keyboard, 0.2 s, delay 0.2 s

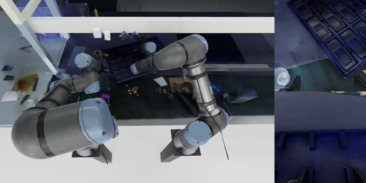R 23 904 1004, -26 68 69, 93 0 35, 77. L -218 779 640, 12 86 49, 97 0 -25, 88. Camera 920, 1 85 52, 100 -1 0

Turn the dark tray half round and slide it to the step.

R> d9 s1 e4 x22
